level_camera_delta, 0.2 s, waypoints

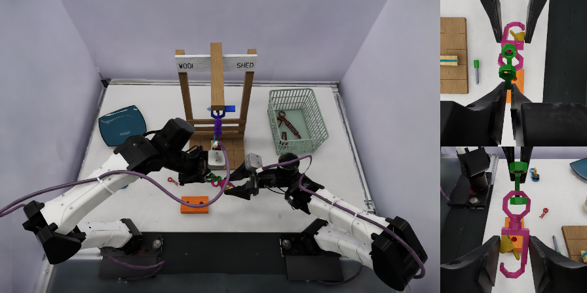R 33 756 310, -100 10 -2, -2 0 100, 34. L -40 711 312, 70 71 2, 4 -1 -100, 5. Camera 956, 1 86 51, 100 -1 0

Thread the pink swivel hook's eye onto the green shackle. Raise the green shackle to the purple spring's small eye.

R500500500500500500531 L500500500500500500495
